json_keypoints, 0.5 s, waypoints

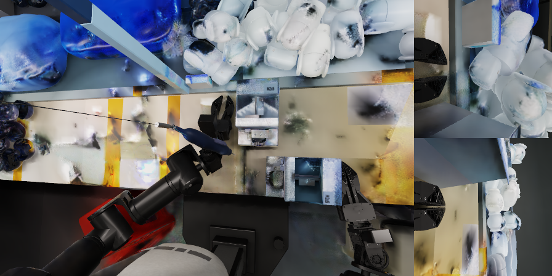R 281 -417 27, 96 17 -22, 16 -98 -7, 0. L 509 -43 13, 87 -7 -48, -6 -100 4, 18. Camera 309 -210 849, 7 27 -96, 2 -96 -27
{"right": {"points": [165.8, -437.7, 54.0, 279.3, -407.0, 27.8, 282.5, -426.7, 26.3]}, "left": {"points": [404.6, -34.9, 71.1, 508.3, -62.1, 14.0, 510.5, -24.4, 12.7]}}

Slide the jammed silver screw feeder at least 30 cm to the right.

{"right": {"points": [165.8, -437.9, 53.9, 279.3, -407.2, 27.8, 282.5, -426.9, 26.3]}, "left": {"points": [381.0, -46.9, 75.9, 480.7, -85.1, 17.9, 485.7, -47.3, 14.3]}}
